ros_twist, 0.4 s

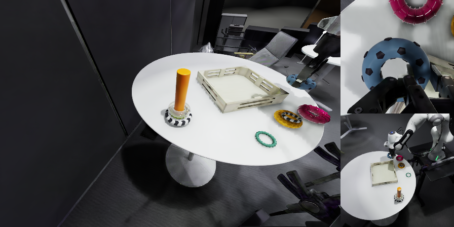R 503 -153 98, 2 0 -100, -14 99 0, 30. Camera 344 496 350, 62 -30 -72, -42 -91 1

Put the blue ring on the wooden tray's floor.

twist: {linear: {x: 0.071, y: 0.085, z: 0.003}, angular: {x: 0.00, y: 0.00, z: -0.05}}
gripper: {position: 0.000}
